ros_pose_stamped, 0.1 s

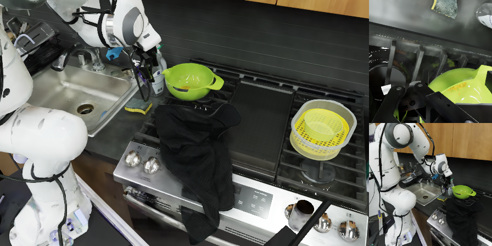R 498 129 226, 28 1 -96, 80 54 24, 78. Camera -135 -565 816, 56 49 -67, 65 -76 0
pose: {position: {x: 0.4984, y: 0.1292, z: 0.2256}, orientation: {x: 0.472, y: 0.870, z: 0.072, w: 0.122}}
gripper: {position: 0.0775}

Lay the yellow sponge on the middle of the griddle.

pose: {position: {x: 0.4939, y: 0.1562, z: 0.2090}, orientation: {x: 0.481, y: 0.867, z: 0.044, w: 0.123}}
gripper: {position: 0.0778}
